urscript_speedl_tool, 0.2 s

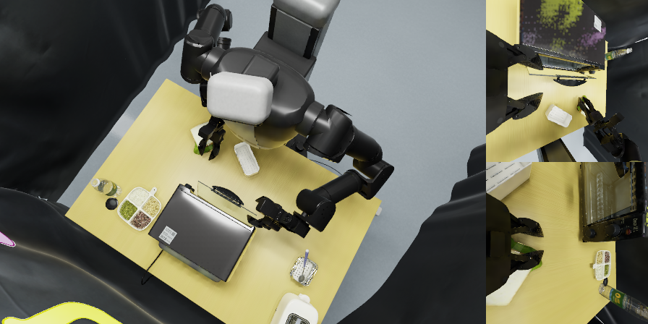R -170 1419 400, -33 77 -54, -85 0 53, 36. L 39 1267 143, -55 77 32, 50 0 86, 60. Camera 1455, 0 97 25, 100 0 0

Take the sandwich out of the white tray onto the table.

speedl(in_tool([0.023, 0.000, -0.010, 0.00, -0.02, -0.01]), a=5) # right
rq_move(136) # right
speedl(in_tool([0.002, 0.002, 0.000, 0.00, 0.00, 0.00]), a=5) # left
rq_move(83) # left
